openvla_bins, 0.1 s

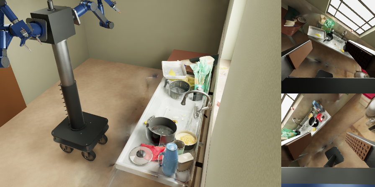R -670 -290 1365, 52 79 32, -77 60 -22, 75. L -208 -815 2123, 74 67 9, -4 19 -98, 75. Base. Camera 1397, 0 -83 -56

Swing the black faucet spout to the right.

128 128 128 128 128 128 253 128 128 128 128 128 128 255 129 128 128
